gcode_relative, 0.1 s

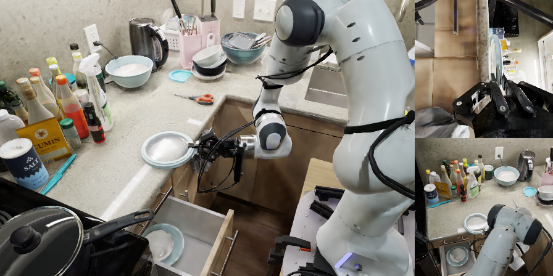R 522 -154 11, 90 44 0, 1 -2 100, 17. Camera 167 482 674, 32 -69 -65, -91 -42 0

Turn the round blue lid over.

G91 G1 X-0.2 Y-0.2 Z-0.9 A0.0 B0.0 C0.0 S45.0
